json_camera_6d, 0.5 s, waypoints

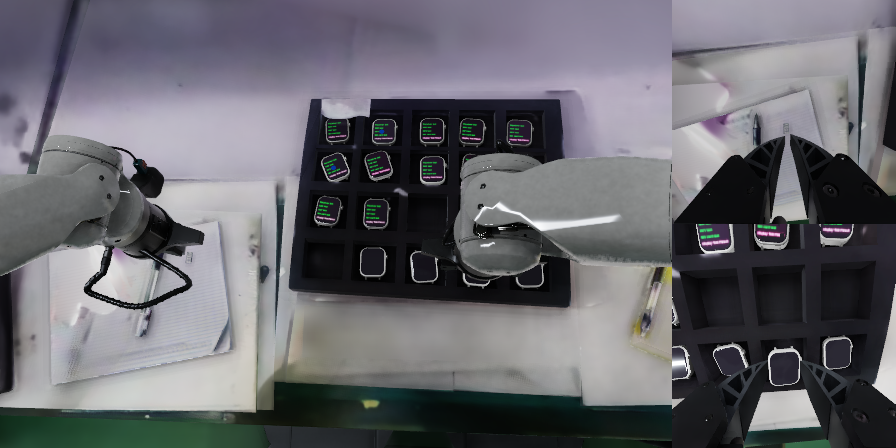R 192 64 797, 14 27 95, 98 7 -17, 37. L -232 36 846, 14 26 96, 98 8 -17, 16. Camera 846, -14 -26 -96
{"right": {"position": [0.192, 0.064, 0.797], "rotation": [0.112, -0.961, 0.253, 0.983, 0.070, -0.167], "gripper": 0.037}, "left": {"position": [-0.232, 0.036, 0.846], "rotation": [0.123, -0.961, 0.246, 0.983, 0.083, -0.165], "gripper": 0.016}}

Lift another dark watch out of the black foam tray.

{"right": {"position": [0.189, 0.055, 0.777], "rotation": [0.111, -0.963, 0.245, 0.984, 0.071, -0.167], "gripper": 0.030}, "left": {"position": [-0.232, 0.036, 0.846], "rotation": [0.124, -0.962, 0.245, 0.983, 0.085, -0.166], "gripper": 0.017}}
